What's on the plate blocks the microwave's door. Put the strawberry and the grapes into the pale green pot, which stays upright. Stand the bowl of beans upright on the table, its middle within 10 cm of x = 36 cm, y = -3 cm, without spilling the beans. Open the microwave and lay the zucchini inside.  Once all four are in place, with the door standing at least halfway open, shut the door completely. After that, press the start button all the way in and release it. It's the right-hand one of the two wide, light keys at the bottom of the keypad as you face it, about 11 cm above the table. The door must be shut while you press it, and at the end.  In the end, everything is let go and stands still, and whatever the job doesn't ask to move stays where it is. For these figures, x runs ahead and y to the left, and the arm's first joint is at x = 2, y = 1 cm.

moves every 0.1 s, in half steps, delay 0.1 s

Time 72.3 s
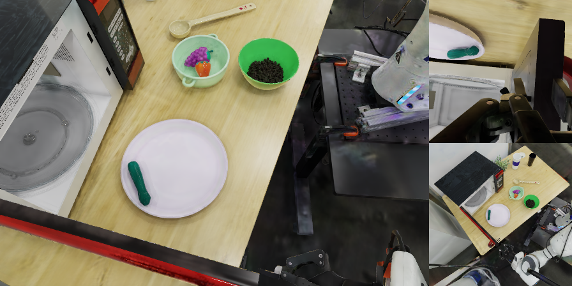C563 R517623258419554524477508403031e599514332

R565534595480476470500
R558528581483480475500
R549526585484476470500
R542526589485472467500
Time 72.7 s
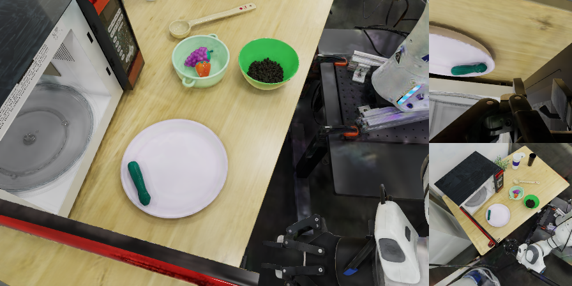C563 R520626270424563514488507401031e600505343

R538524577488474468500
R521520579491468466500
R513516572494464463500
R498514566495458460500
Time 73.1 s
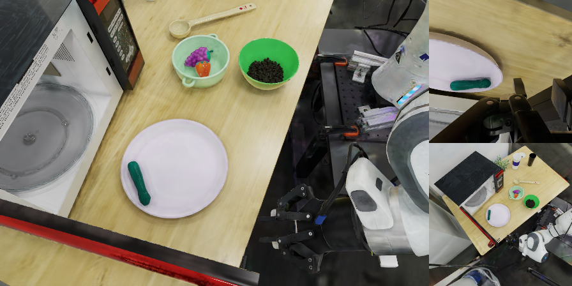C563 R519628280432573504503508400031e600501353

R485512562497456459500
R478510552499454460500
R478510541499456460500
R495508521495466469500
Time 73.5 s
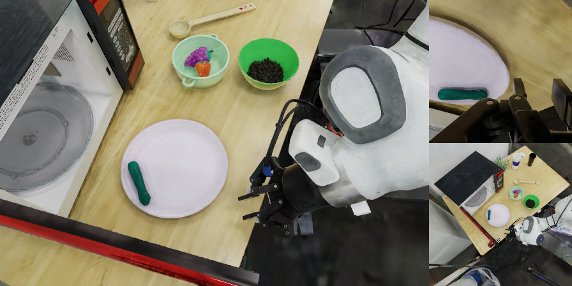C563 R511629289444583496523511403031e598499359

R498508510495470473500
R505510502493476479500
R500512500493476477500
R499512498492478480500
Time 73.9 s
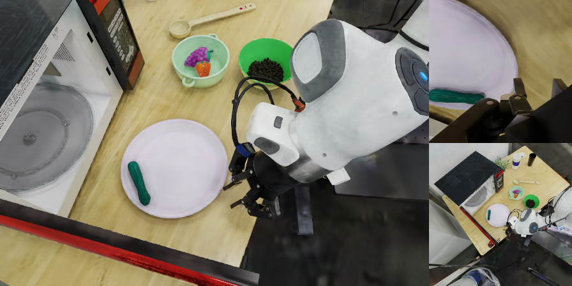C563 R506628294456590492540511409031e595499362

R487514505492474480500
R488512502492478484500
R471510506493472481500
R455510510495466482540
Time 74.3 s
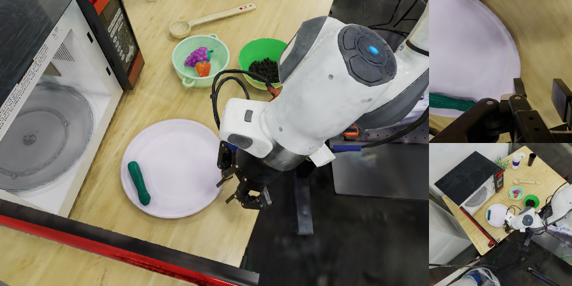C563 R503629296467594489553508415031e591500365

R439510513501460479540
R427512515504456482540
R423514513505454484538
R425518507504454487530
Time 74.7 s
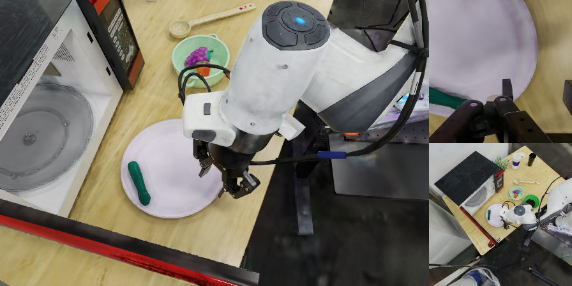C563 R495630301480597487573506431059e585503368

R426522505504454487521
R427524502503454489512
R427524502504454491500
R428524501503456494500
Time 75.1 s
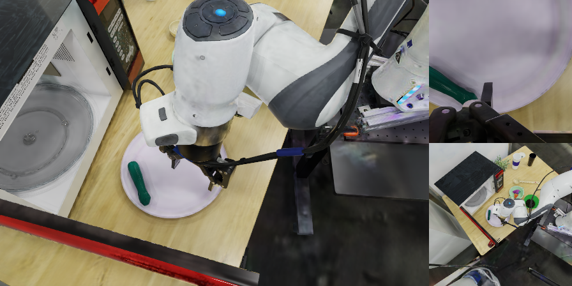C563 R485632305489599490589505455080e576508370

R427524502506456495500
R426524505507454496500
R424524506507454496500
R422524507507454496500
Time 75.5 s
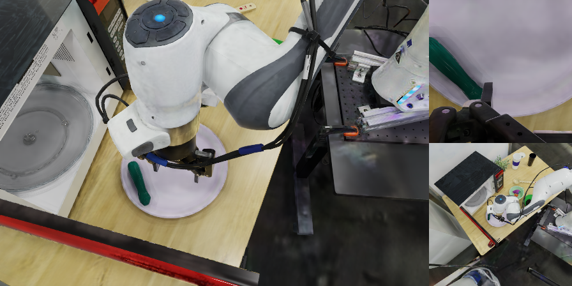C563 R477634307496600493598503481080e568515371

R425524507505458497500
R437522501504470498500
R445520499502476499500
R452518498501480502500
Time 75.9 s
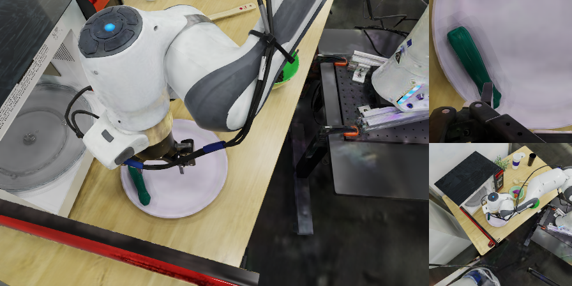C563 R470636310500600497600500503080e562521371

R456516498501484502500
R460514496501488502500
R466512495501492502500
R468512494501492502500
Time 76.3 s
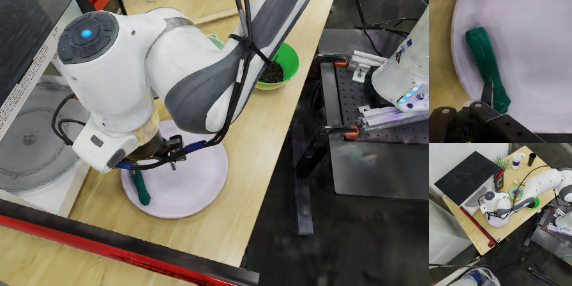C563 R466637311501600499599499514080e559526371

R468512494501492502500
R468512494502492504500
R471512492500496504500
R477512490
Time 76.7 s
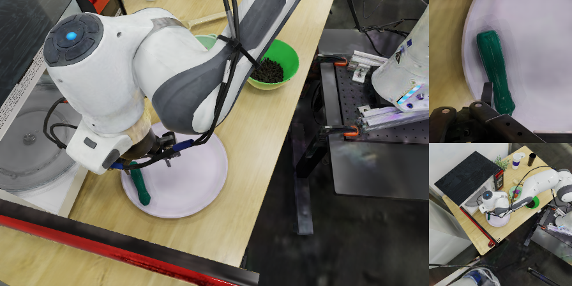C563 R463638312502600501598498521080e557528371

R483510489
R486508489500506504500
R487508489500506504500
R487508489498506505500
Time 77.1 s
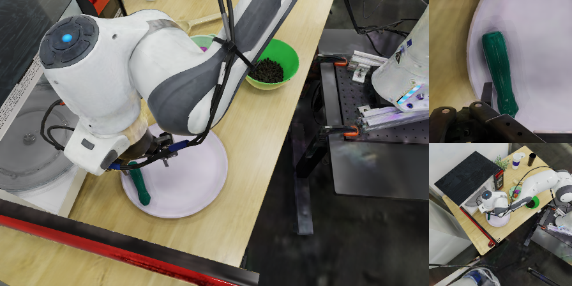C563 R462638312502600501597498522080e557529371

R490508489497506504500
R492506493497506504500
R492504493497506504500
R493502495
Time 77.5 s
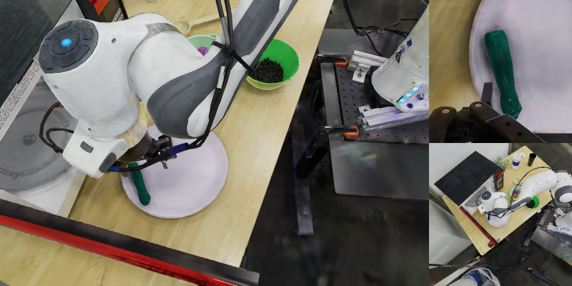C563 R461639311501600501598498521080e556530370

R495500496
hold
hold
hold
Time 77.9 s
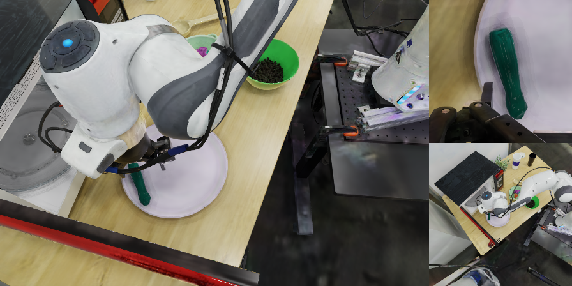C563 R461639311500600500598500519080e556531370

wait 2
R504506503502492499500
R504512503502484499500
R502522504502472499500
R502530504500462500500
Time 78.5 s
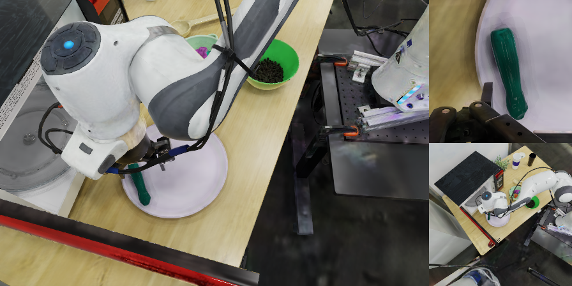C563 R460640310500600500598500522080e556531370

R500538504499462498500
R500540504499466498500
R500536504499474498500
R497530504497482499500
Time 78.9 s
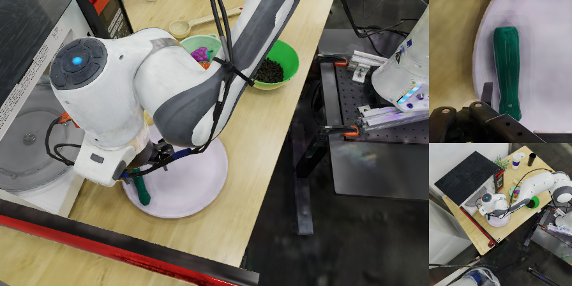C563 R461646311500600502592499538080e554533370

R495522503497488499500
R496518505497492499500
R496516505
R494518505
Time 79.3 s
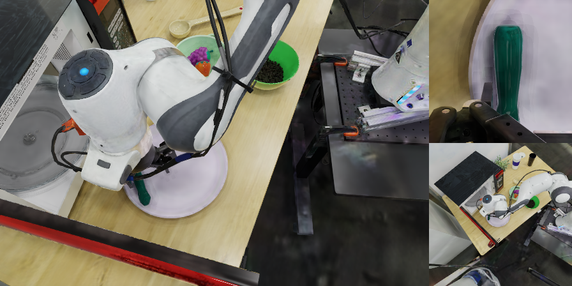C563 R461649310500600501591499541080e553535370

R494518505
R494516505
R492510506
R492504506
